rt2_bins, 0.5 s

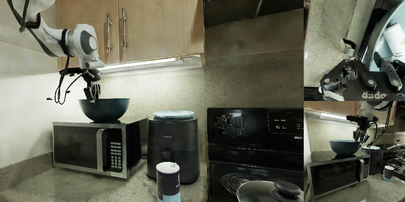R 567 257 376, 24 9 -97, 91 33 26, 38. Camera 10 -272 391, 92 38 -1, 38 -92 -2

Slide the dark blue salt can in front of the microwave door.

0 114 122 157 128 128 129 132
